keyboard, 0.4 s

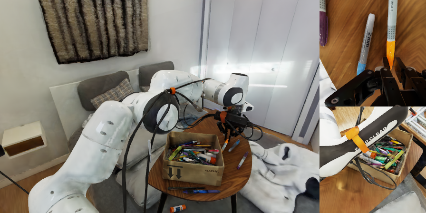R 342 559 707, -1 100 -2, -82 1 58, 10. Camera 586, -1 45 89, 100 3 0

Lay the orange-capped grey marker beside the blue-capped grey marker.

> f4 x10
